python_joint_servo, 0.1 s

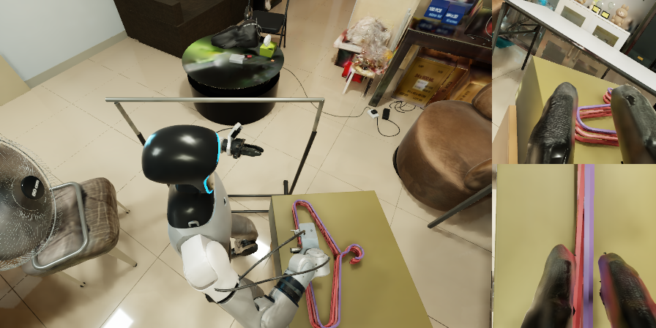R joints -39 -38 42 -2 2 42 63, 291 -70 799, 9 47 -88, 100 -6 7, 15. L joints 55 43 28 -25 -77 -1 -44, 192 244 926, 91 -41 5, -38 -80 47, 21. Camera 73 -269 1584, 8 58 -81, 99 -14 0
right.servo_j([-0.676, -0.669, 0.731, -0.034, 0.027, 0.728, 1.097])
right.gripper.move(0.015)
left.servo_j([0.962, 0.749, 0.493, -0.437, -1.346, -0.012, -0.766])
left.gripper.move(0.021)

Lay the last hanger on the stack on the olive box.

right.servo_j([-0.732, -0.743, 0.679, -0.133, 0.070, 0.819, 1.178])
right.gripper.move(0.026)
left.gripper.move(0.022)
